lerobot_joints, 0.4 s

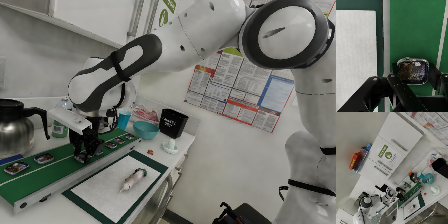R joints 52 38 -23 -101 18 136 82, 567 341 62, 1 0 -100, 89 45 1, 46. Camera 35 532 432, 69 -69 -23, -63 -72 29
{"j1.pos": 51.7, "j2.pos": 37.8, "j3.pos": -22.8, "j4.pos": -101.5, "j5.pos": 18.0, "j6.pos": 136.1, "j7.pos": 82.2, "grip.pos": 52}

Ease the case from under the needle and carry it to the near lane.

{"j1.pos": 50.5, "j2.pos": 39.4, "j3.pos": -22.1, "j4.pos": -99.6, "j5.pos": 18.8, "j6.pos": 135.4, "j7.pos": 80.9, "grip.pos": 7}
